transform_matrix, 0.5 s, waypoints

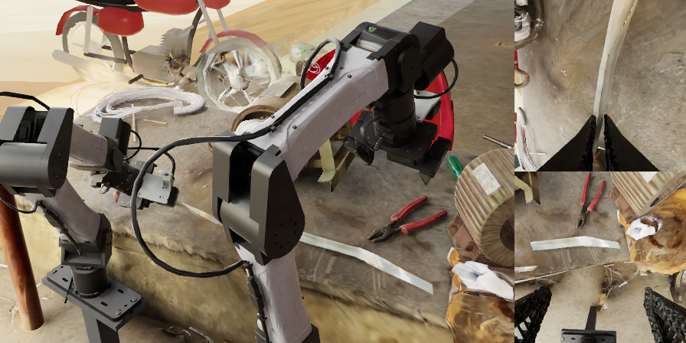R 274 -249 301, 45 2 -89, 1 -100 -2, 94. L 254 272 48, 67 -9 -73, -73 -20 -65, 11. Camera -459 -501 757, 69 49 -53, 58 -82 0
right matrix: 0.891 0.006 0.454 0.274 -0.005 -1.000 0.022 -0.249 0.454 -0.021 -0.891 0.301; gripper: 0.094
left matrix: 0.094 -0.732 0.675 0.254 -0.975 -0.204 -0.086 0.272 0.201 -0.650 -0.733 0.048; gripper: 0.011

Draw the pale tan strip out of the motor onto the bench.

right matrix: 0.891 0.006 0.454 0.274 -0.005 -1.000 0.022 -0.249 0.454 -0.022 -0.891 0.301
left matrix: 0.128 -0.683 0.719 0.257 -0.974 -0.222 -0.037 0.281 0.185 -0.696 -0.694 0.026; gripper: 0.000
